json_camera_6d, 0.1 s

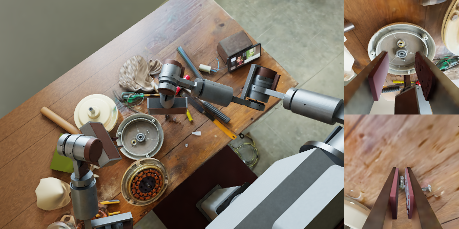R -19 1 1240, -1 29 96, 100 -2 1, 7. L -206 109 1083, 29 8 95, -52 -82 23, 31. Camera 1206, 0 -27 -96
{"right": {"position": [-0.019, 0.001, 1.240], "rotation": [-0.025, -0.958, 0.285, 1.000, -0.022, 0.014], "gripper": 0.007}, "left": {"position": [-0.206, 0.109, 1.083], "rotation": [-0.804, 0.561, 0.198, -0.520, -0.824, 0.226], "gripper": 0.031}}

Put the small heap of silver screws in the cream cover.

{"right": {"position": [-0.020, -0.005, 1.216], "rotation": [-0.028, -0.958, 0.284, 1.000, -0.023, 0.018], "gripper": 0.000}, "left": {"position": [-0.203, 0.111, 1.087], "rotation": [-0.806, 0.559, 0.195, -0.516, -0.824, 0.234], "gripper": 0.030}}
